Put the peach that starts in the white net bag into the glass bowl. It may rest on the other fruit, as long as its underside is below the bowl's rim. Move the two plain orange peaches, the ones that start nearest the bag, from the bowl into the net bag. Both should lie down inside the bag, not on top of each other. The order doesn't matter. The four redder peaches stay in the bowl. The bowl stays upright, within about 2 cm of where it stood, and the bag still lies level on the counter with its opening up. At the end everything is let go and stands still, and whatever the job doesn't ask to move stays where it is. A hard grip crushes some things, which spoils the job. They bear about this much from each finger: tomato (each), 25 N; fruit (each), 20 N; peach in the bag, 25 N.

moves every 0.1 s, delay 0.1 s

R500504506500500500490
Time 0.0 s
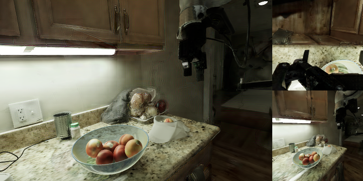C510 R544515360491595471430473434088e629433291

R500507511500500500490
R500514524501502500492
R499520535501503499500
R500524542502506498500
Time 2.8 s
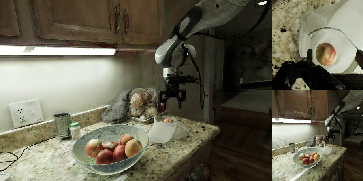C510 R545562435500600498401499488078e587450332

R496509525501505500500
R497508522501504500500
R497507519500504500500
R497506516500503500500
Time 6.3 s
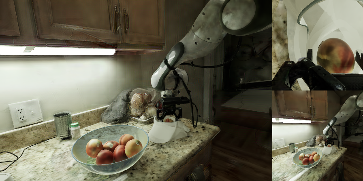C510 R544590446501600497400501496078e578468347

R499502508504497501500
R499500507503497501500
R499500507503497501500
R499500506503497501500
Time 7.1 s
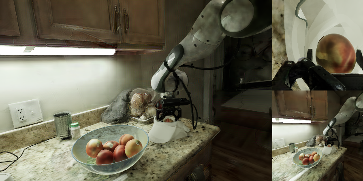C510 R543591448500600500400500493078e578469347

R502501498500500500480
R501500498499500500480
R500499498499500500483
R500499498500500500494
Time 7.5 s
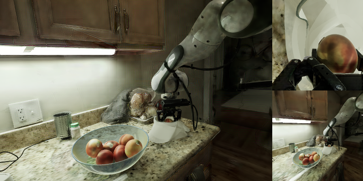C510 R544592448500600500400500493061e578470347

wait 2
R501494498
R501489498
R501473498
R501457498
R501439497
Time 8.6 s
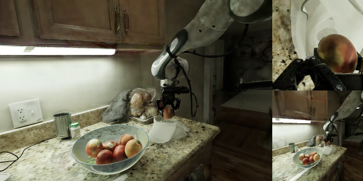C510 R542573449496600501400497493058e581462343

R506482495499501496500
R506491497499501495500
R505494497499501495500
R505494497499501495500
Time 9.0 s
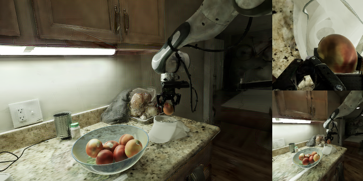C510 R543568448496600501400496492058e583459341

R505494498499501496500
R503493499500501497500
R502493500
R501495500
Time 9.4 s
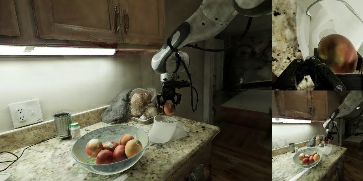C510 R544568448499600500400499492058e583459341

R500496500
hold
hold
hold
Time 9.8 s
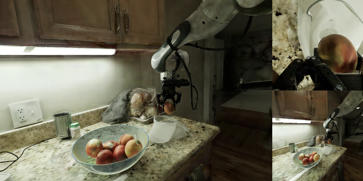C510 R544566448500600500400500493058e583459340

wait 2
R495500495
R490500491
R480498482500498500500
R472496474500496500500
R468495468500492500500
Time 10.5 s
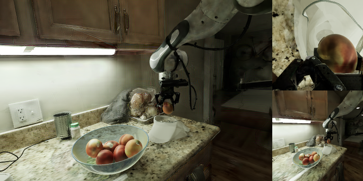C510 R540566446500600500400500492058e582459339

R467495464499488500500
R468495464499484500500
R469495464499481501500
R470495465499478501500
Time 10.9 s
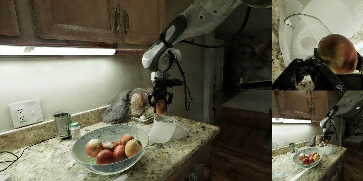C510 R529564437501600500402501481058e580457335

R470495465500477501500
R470495465500476501500
R469496465500476501500
R469496465500475501500
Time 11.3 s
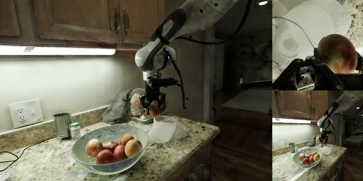C510 R518563427501600500408501461058e579455332

R469496466500475501500
R470496467500475501500
R470496467499476501500
R470496467499476501500
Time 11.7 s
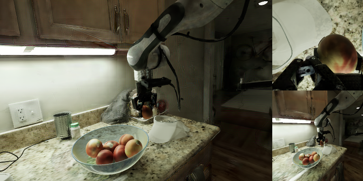C510 R507561418501600500419501441058e577454328

R469496467499475501500
R468495468500475501500
R468495469500475501500
R467495469500475501500
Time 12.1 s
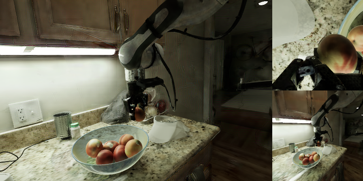C510 R497560408500600500434500425058e576453326

R466494470499475500500
R466494471499476500500
R465495472499476500500
R463497473500476501500
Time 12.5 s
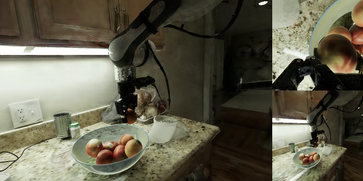C510 R488558398501600500453500412058e574453323

R462499473500475501500
R462507474500478500500
R462513475500480500500
R465526479500485500500
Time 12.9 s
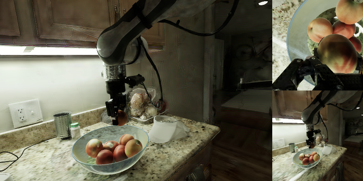C510 R478556388500600500472500404058e572454322

R469536483499489500500
R477545490499492501500
R481550497500495502500
R485547503501496503500
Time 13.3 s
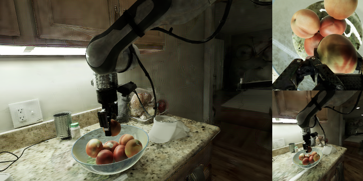C510 R472564381502600499481499402058e568458321

R487542504501496503500
R489529504501497503500
R489517503501497503500
R489509503501497503500
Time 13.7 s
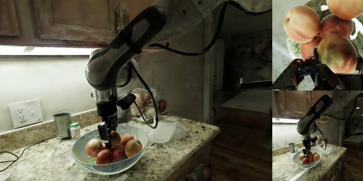C510 R471574381503600499481499402058e564462323

R489506502501497503500
R490506503501497503500
R490506503501497503500
R491507502500497503525
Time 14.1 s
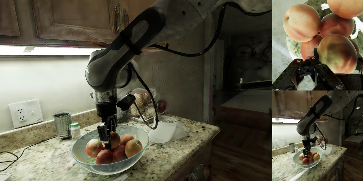C510 R471574381502600499482500402058e564462323

R493506502500498502525
R496505501500499502521
R498503500499500501511
hold
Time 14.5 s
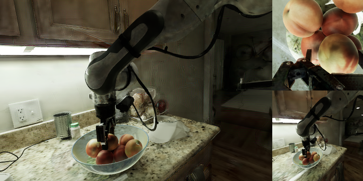C510 R469576382500600501484501401082e563463324

hold
R501495499
R501489499
R503477498
R507466496
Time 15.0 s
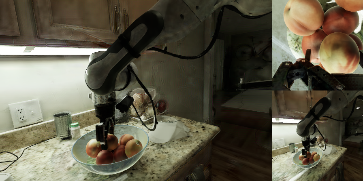C510 R468575383500600501484501401083e563463324

R518461491498502499500
R530459487498503498500
R542466483498505498500
R552473480498506498500
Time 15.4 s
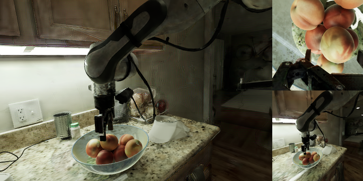C510 R468566383498600502484501401083e566459322

R556479478498507497500
R554483478498508498500
R546486480498507499500
R540488482499507499500
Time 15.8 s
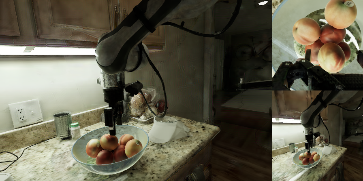C510 R479561380500600500481500402083e574452319

R534490485499506500500
R530492487500506500500
R526493488500505501500
R524493489500505501500
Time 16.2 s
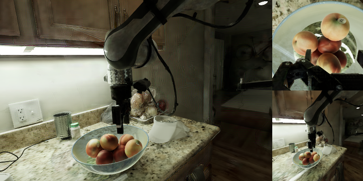C510 R486559377501600500478500402083e579447316

R521493490500505500500
R521493490500505500500
R520493491500504500500
R520494491500504500500
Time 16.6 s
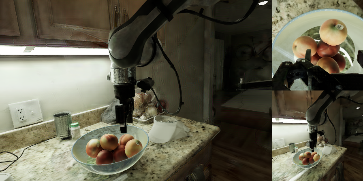C510 R489558376500600499477500403083e581445315

R517494492500504500500
R515495493500504501500
R513496494500504501500
R512496494500504500500
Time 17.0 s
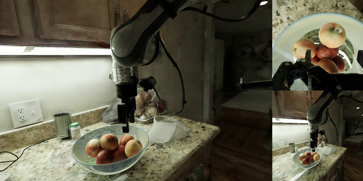C510 R490557375500600499477500403083e582444314

R511497494500504500500
R511496494500504500500
R510496495
R507497496
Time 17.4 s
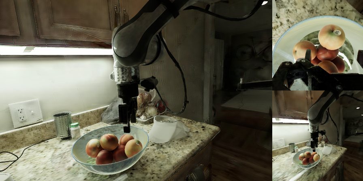C510 R492557375500600499475499403083e584444314

R504498498
hold
hold
R498502500
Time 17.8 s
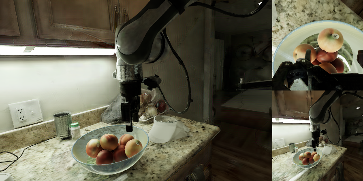C510 R494556374500600499473499404083e586442312

R498501501
R498501501
R498501501
R498501501
R498501501
R498501502
R498501502
R498506501
R497510501
R496522500
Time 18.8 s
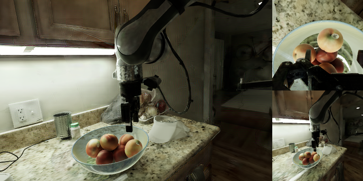C510 R494556374500600499473499404083e585443312

R495531499500501500500
R496539499
R497543498500502500500
R498543498
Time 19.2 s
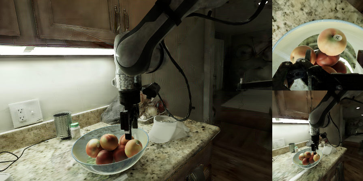C510 R493564374500600500473500404083e582445314

R500542497
R501535496
R502529496
R501517496
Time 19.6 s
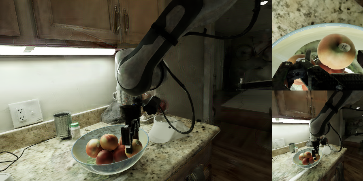C510 R493577374501600501472501404083e577448316

R500508496
R500502496
R500500496
R500500496
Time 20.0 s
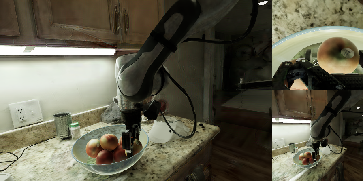C510 R493580374501600501472501404083e576449317

R500500497
R501500498
hold
hold
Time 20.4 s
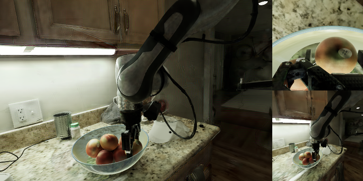C510 R493580373500600500471500404083e576449317

hold
R501499500500500500483
R501499500500500500483
R501499500500500500487
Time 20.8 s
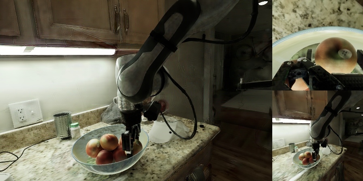C510 R493580373500600500471500404074e576449317

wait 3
R501496500
R501492500
R501480500
R501468500
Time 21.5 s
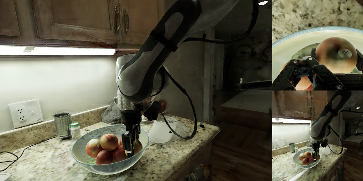C510 R493579373500600500471500404066e576449317

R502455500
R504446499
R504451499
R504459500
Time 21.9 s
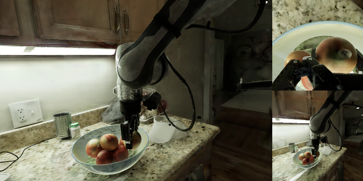C510 R492569373498600500471500404066e580446315

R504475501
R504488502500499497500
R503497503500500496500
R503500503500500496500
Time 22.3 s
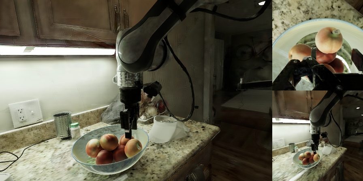C510 R492561372497600500471499404066e585443312

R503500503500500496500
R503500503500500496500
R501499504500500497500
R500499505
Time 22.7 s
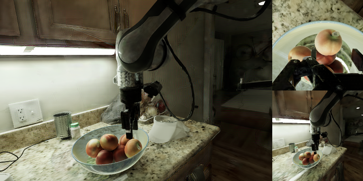C510 R493561372498600499471499404066e585443312

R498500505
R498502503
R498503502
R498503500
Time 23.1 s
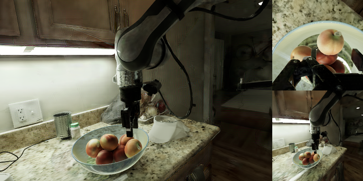C510 R493560373500600500471500404066e584443313

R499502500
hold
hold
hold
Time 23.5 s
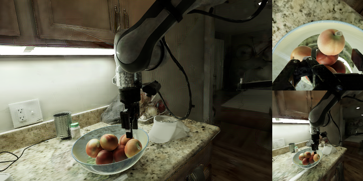C510 R493561373500600500471500404066e583444313

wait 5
R499505500497500501517
R499510502493500502517
R498521502487500504513
R496530503482500506500
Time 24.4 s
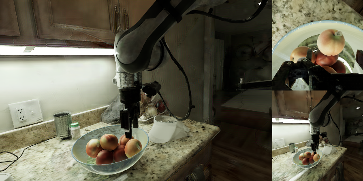C510 R493562373500600498470498405081e583444314

R496539502485499505500
R495544499490499504500
R494540494494498503500
R492534492497498503500
